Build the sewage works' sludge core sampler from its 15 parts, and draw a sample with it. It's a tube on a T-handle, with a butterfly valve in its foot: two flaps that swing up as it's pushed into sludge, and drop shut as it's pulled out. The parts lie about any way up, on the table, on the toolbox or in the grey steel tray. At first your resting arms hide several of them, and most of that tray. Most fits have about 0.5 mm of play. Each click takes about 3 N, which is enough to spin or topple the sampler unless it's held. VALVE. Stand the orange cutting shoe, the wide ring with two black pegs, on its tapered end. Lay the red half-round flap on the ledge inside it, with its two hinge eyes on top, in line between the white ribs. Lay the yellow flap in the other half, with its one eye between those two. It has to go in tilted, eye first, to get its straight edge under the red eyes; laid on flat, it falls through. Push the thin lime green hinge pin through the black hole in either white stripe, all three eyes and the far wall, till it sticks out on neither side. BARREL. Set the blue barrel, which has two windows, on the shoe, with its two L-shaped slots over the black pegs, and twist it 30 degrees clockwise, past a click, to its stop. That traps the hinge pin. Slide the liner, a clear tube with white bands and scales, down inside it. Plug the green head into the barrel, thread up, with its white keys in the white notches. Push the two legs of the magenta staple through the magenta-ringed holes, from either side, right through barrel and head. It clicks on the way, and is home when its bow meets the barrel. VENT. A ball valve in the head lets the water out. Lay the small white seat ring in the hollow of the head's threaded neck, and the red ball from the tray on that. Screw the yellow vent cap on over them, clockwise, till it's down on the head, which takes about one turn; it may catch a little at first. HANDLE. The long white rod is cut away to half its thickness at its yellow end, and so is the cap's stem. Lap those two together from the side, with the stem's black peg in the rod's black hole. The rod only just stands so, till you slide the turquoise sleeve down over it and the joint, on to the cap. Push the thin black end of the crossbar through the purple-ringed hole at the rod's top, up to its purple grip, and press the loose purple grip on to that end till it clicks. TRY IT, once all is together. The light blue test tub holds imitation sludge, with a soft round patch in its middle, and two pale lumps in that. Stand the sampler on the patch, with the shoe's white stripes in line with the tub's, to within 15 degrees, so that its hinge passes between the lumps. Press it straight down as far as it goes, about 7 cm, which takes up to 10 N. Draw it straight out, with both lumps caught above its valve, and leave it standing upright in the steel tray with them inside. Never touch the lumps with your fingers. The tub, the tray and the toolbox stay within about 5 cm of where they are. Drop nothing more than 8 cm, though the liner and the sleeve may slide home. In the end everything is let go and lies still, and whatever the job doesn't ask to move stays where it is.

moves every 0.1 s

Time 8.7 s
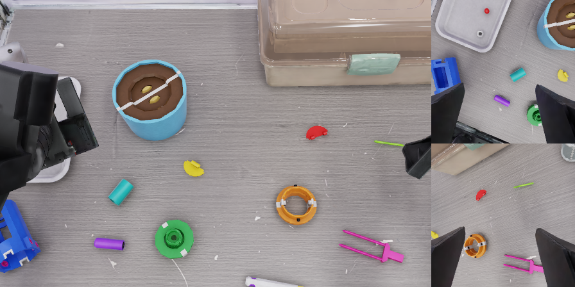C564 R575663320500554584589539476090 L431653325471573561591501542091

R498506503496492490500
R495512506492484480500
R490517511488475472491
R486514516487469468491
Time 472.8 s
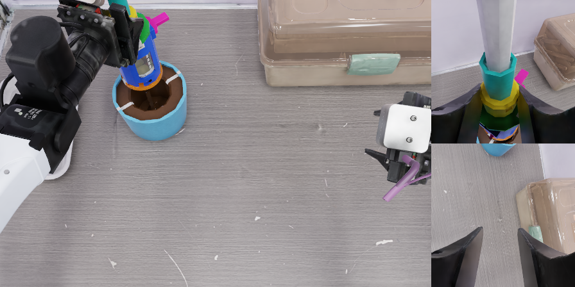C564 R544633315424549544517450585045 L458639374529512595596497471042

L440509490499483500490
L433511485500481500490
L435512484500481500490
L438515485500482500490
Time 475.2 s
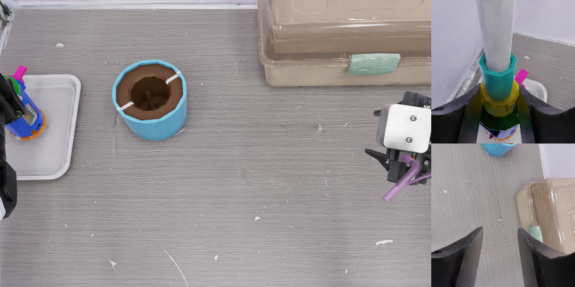C564 R544633315424549544517450585045 L392671364469513594595498532042

L498505499
hold
L499496500
L500496500
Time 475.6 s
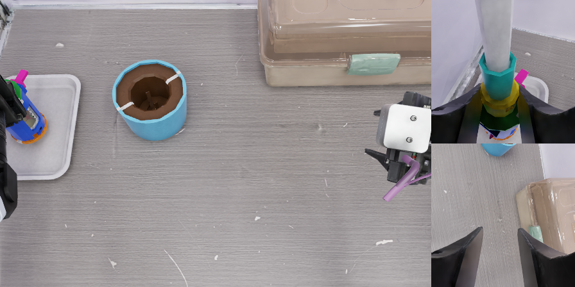C564 R544633315424549544517450585045 L392672364468514594595497532042

L500496501
L500496501
L500497500
L500497501
L500497501
L500497500
L500497501
L500497500
L500498500
L500499500503500501490
L500502500
L500505499
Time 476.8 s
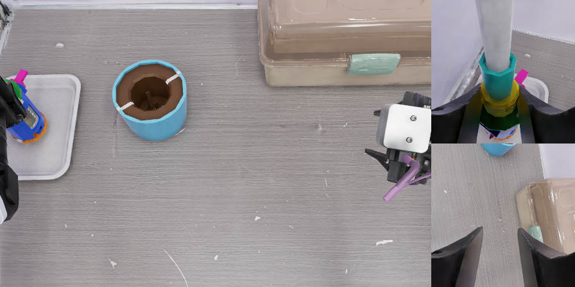C564 R544633315424549544517450585045 L392672364468512594595497532042

L499507500
L499507500500500500490
L499506501
L499505501
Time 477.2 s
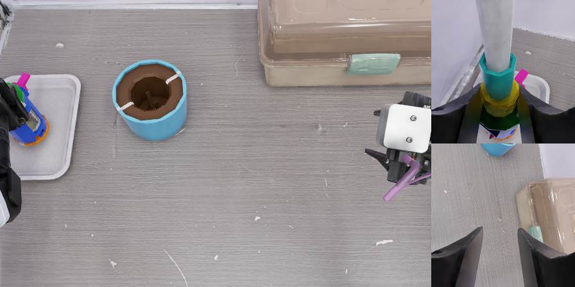C564 R544633315424549544517450585045 L392674364468512594595497532042

L499504501
L499503500
L499503500
L499503500
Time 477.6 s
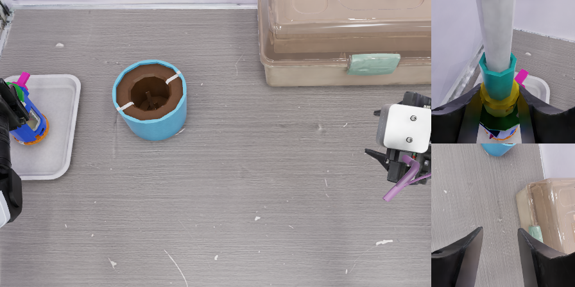C564 R544633315424549544517450585045 L392674364468511594595497532042

L499503500
L499503500
L499503500
L500503500
L500503499
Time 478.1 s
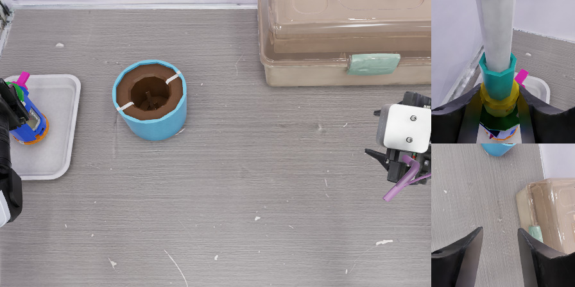C564 R544633315424549544517450585045 L392674364468511594595497532042

L500503499
L500503499
L500503499
L500503499
L500503499
L500503500
L500503500
L500503500
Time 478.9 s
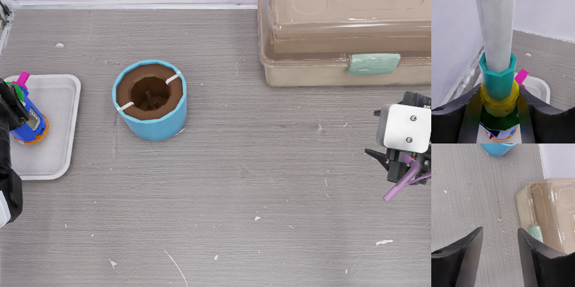C564 R544633315424549544517450585045 L392674364468511594595497533042

L500503500498500499539
L500503500498500499539
L500505499497500499532
L502516498493500498500
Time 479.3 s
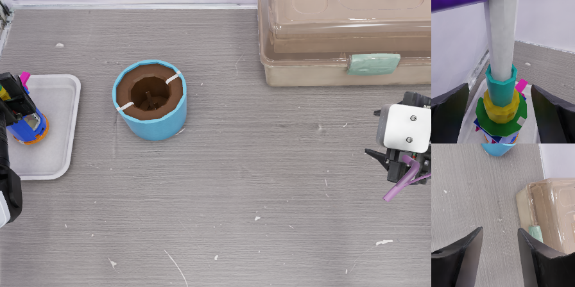C564 R544633315424549544517450585045 L391670365468504594594497533080

L502519497491500497500
L502519497491500497500
L502519497491500497500
L502517497492500497500
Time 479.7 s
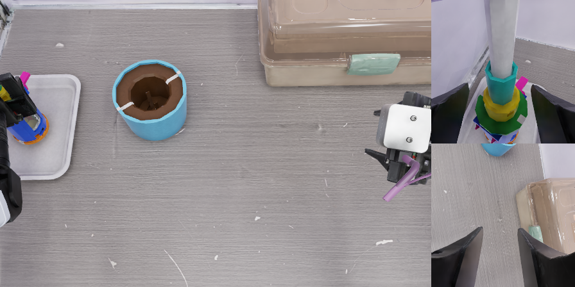C564 R544633315424549544517450585045 L391672364468507594594497533080

L502514498494500498500
L502511498495500498500
L502507499497500499500
L501504499
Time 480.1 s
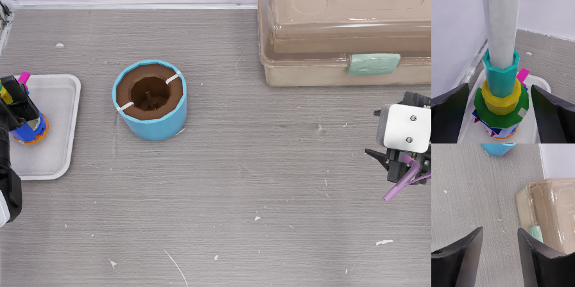C564 R544633315424549544517450585045 L392675364468512594594497533080

hold
hold
L500498501
L500498501
L500498501
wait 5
L503499490500500500500
L507500480498500499500
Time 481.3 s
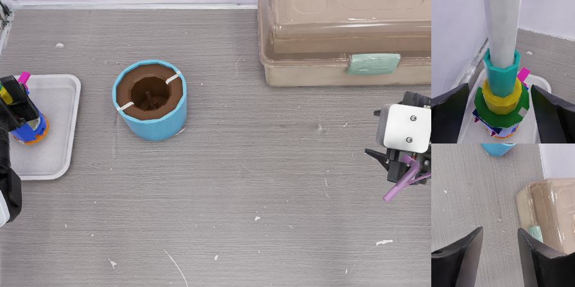C564 R544633315424549544517450585045 L392674363467511594594497533080

L510500470
L514508462495500498500
L511526458489497496500
L508540456484495494500
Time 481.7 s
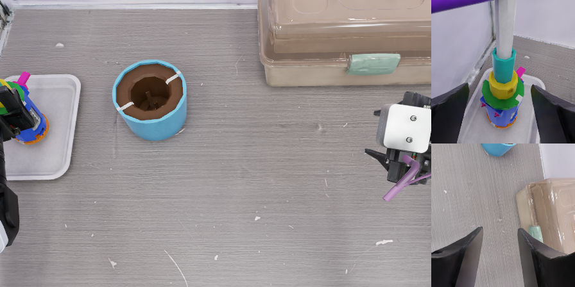C564 R544633315424549544517450585045 L394667354466507594594496534080

L513547463475489491500
L519549470468484489500
L533550486466483491500
L537546496468483495500
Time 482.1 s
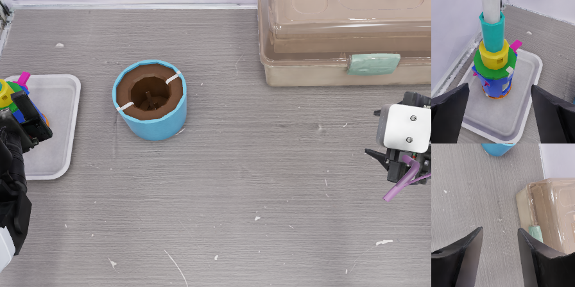C564 R544633315424549544517450585045 L403672350459527587590497543080

L534559501472485500500
L528574500475487504500
L521579494477491506500
L518570492480495507500
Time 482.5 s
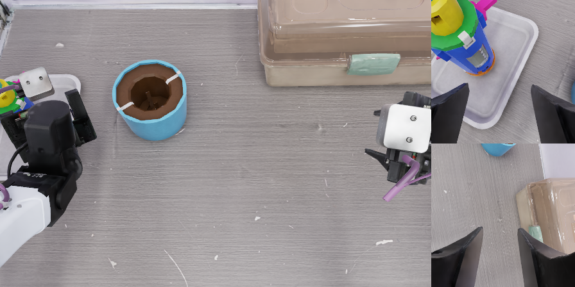C564 R544633315424549544517450585045 L415691352453545576587510548080

L510542493488497505500
L502522494494497503500
L497509495498497502500
L497506496498497502500
